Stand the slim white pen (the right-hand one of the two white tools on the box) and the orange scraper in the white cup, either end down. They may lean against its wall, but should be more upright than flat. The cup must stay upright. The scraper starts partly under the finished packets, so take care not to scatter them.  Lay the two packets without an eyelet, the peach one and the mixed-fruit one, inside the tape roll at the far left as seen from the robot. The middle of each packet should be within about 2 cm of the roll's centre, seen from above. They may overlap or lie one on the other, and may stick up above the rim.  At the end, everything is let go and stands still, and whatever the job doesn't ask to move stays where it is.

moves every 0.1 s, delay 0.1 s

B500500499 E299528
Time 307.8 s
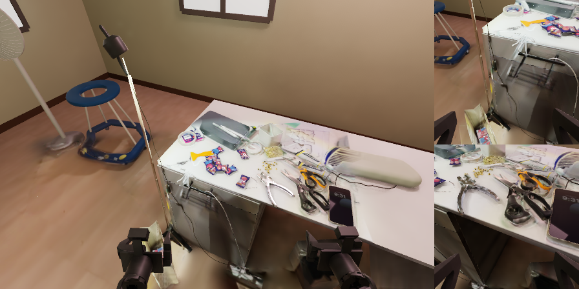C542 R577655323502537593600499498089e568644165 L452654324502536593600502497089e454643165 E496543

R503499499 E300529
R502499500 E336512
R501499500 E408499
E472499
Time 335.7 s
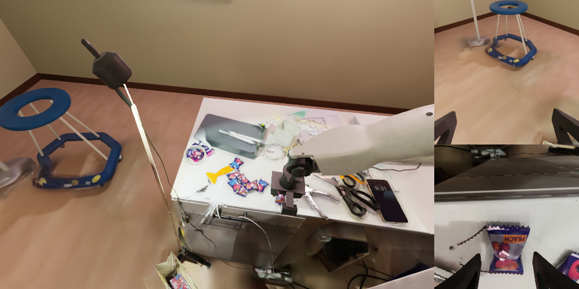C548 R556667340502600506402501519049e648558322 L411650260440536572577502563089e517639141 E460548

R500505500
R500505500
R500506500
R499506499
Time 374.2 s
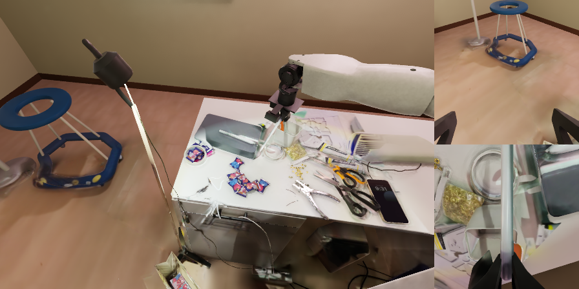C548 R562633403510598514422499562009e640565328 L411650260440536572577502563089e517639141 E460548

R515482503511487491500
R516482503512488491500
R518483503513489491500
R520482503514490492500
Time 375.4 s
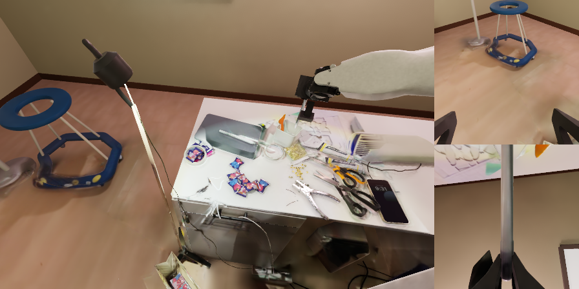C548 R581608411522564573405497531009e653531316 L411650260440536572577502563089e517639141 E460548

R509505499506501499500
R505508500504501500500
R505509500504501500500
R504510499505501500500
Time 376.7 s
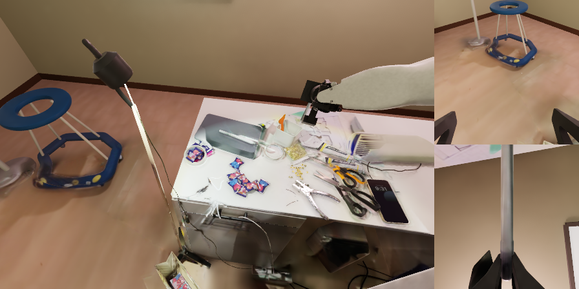C548 R588609412526549583406493534009e653529316 L411650260440536572577502563089e517639141 E460548

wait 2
R499502500
R499504500
R499509500
R500513500
R501519501
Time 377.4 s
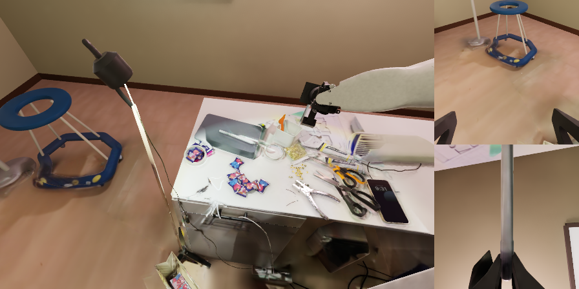C548 R588611412526550583406493534009e653530316 L411650260440536572577502563089e517639141 E460548

R501524501
R502527500
R501525499
R500517500
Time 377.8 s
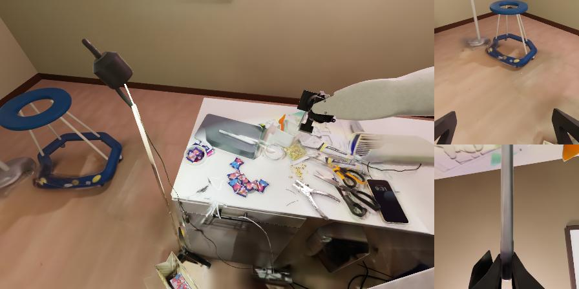C548 R588620412526550583406493534009e652536318 L411650260440536572577502563089e517639141 E460548

R500513501
R501511501
R501511500
R500509499
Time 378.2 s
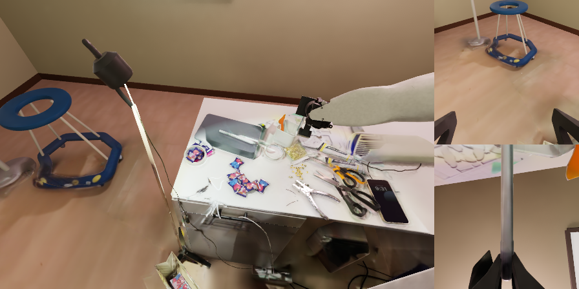C548 R589625413526550583406493534009e652540319 L411650260440536572577502563089e517639141 E460548

R499507500
R500506501
R500507500
R500506500
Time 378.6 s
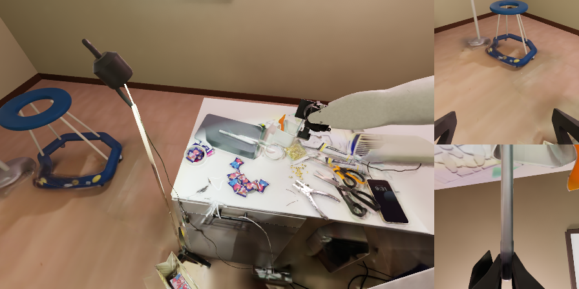C548 R589628413526550583406493534009e651542319 L411650260440536572577502563089e517639141 E460548

R500505500
R500505500
R500503500
hold
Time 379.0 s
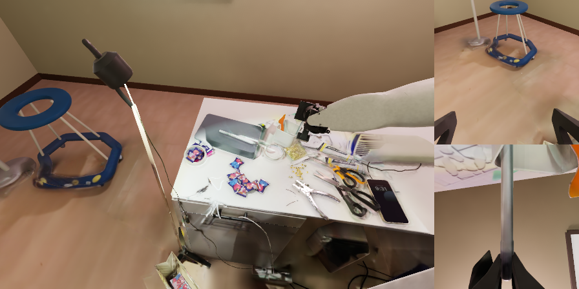C548 R589630412526550583406493534009e651543320 L411650260440536572577502563089e517639141 E460548

hold
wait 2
R500501500
R500502501
R500504501
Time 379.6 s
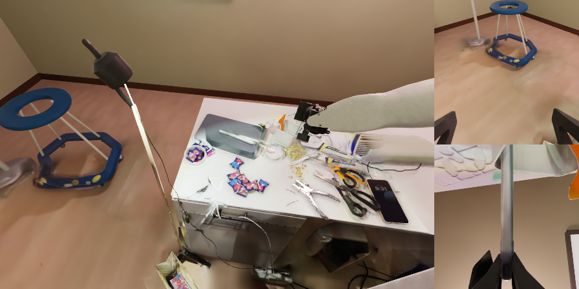C548 R589630413526550583406493534009e651544320 L411650260440536572577502563089e517639141 E460548

R500506500
R499506499
R499506499
R500505500
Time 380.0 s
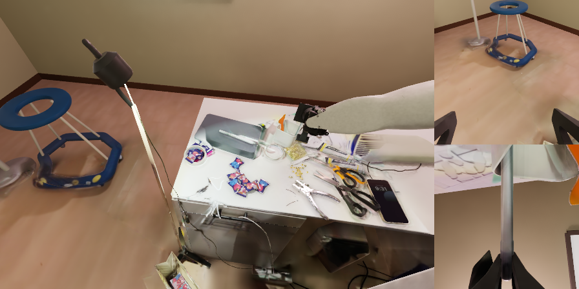C548 R589632413526550583406493534009e651545320 L411650260440536572577502563089e517639141 E460548

R500505500500499499500
R500505500
R500506500
R500506499
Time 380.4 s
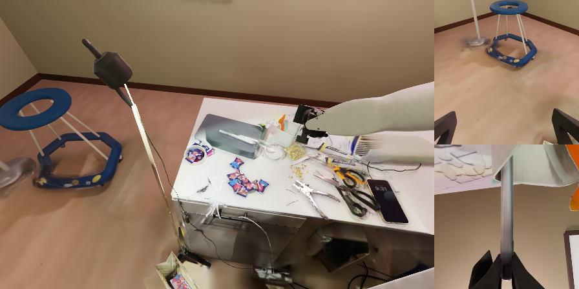C548 R589633413526549583406493533009e651546320 L411650260440536572577502563089e517639141 E460548

R500506499
R500500500
hold
hold
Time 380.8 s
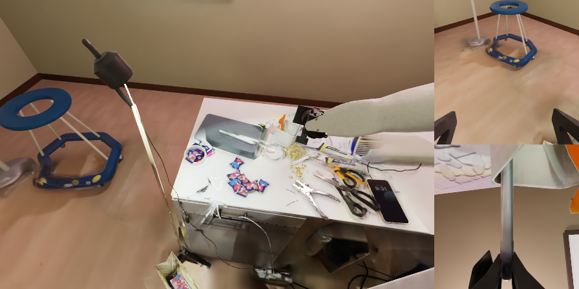C548 R588634413526548584406493533009e651547320 L411650260440536572577502563089e517639141 E460548

hold
R500501500500500500509
R500501500500500500509
R500500500500500500507
hold
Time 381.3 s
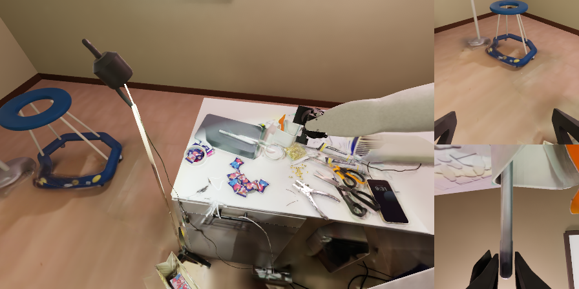C548 R589634413526549583406493533015e651547320 L411650260440536572577502563089e517639141 E460548

hold
hold
R500500500500500500531
R500500500500500500531
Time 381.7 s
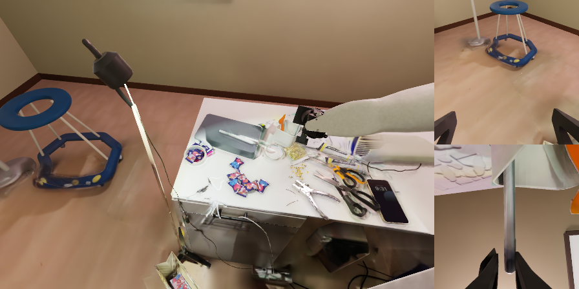C548 R589634413526549583406493533016e651547320 L411650260440536572577502563089e517639141 E460548

R500500500501500500518
hold
hold
hold
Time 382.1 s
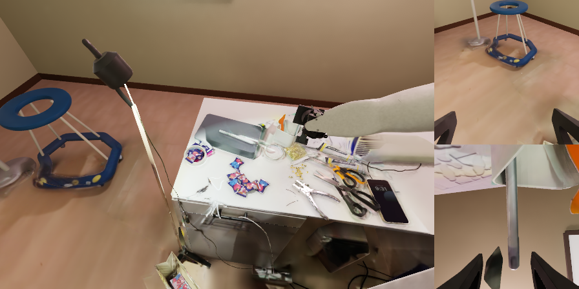C548 R589634413526548584406493533046e651547320 L411650260440536572577502563089e517639141 E460548

hold
R499499498
R499499497
R499497495
R498495492
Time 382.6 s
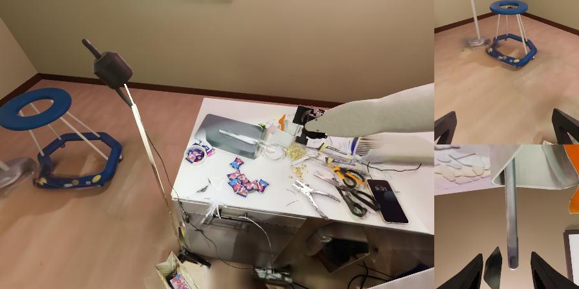C548 R588634413525548584406493533046e651547320 L411650260440536572577502563089e517639141 E460548

R497490489
R498485489
R498477487
R497471485
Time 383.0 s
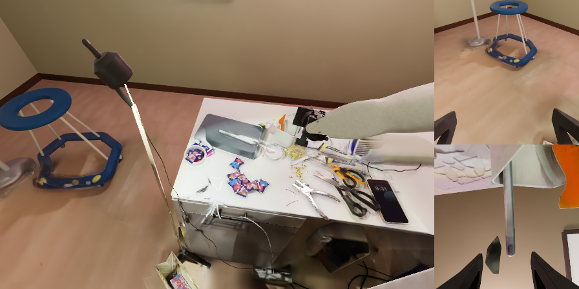C548 R586631408525549583406493533046e651543319 L411650260440536572577502563089e517639141 E460548

R496468484
R496468486
R497474491
R498481495
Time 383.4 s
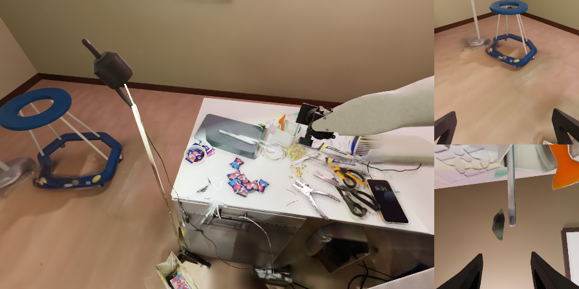C548 R585623401526550583406494533046e652535318 L411650260440536572577502563089e517639141 E460548

R500490498
R500494501
R500496502
R500496502
